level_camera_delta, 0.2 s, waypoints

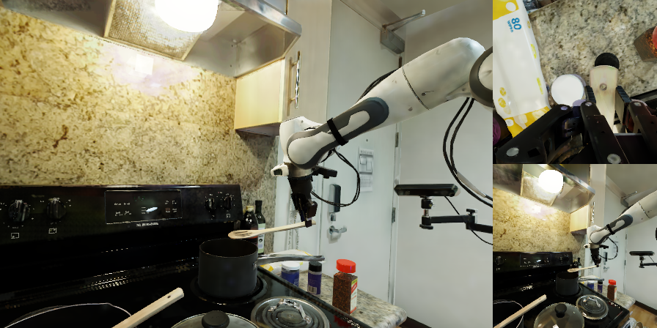R 209 173 840, 23 95 23, 29 16 -94, 25. Camera 418, 0 -1 100, 100 -5 0

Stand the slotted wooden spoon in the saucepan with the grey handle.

R456482519507477494475
